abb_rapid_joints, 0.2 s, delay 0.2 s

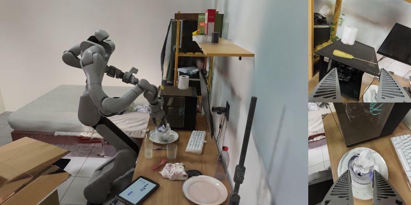R joints -51 -37 -44 -128 -5 -78 52, 400 4 123, 16 44 -88, 94 -34 0, 68. L joints 158 -18 -7 -165 -19 13 -16, 300 261 327, 93 1 -37, 14 -93 33, 119. Camera 522 -1544 862, -10 93 -34, 99 11 0
T_ROB_R: MoveAbsJ [-51.5,-36.8,-44.0,-128.5,-5.4,-77.6,51.9], vmax, fine, tool0;
T_ROB_R: g_MoveTo 68.0;
T_ROB_L: MoveAbsJ [158.4,-18.3,-6.6,-165.4,-19.2,13.4,-15.5], vmax, fine, tool0;
T_ROB_L: g_MoveTo 119.0;

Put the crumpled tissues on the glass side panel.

T_ROB_R: MoveAbsJ [-52.8,-32.4,-44.0,-127.0,-18.8,-79.4,60.9], vmax, fine, tool0;
T_ROB_R: g_MoveTo 69.4;
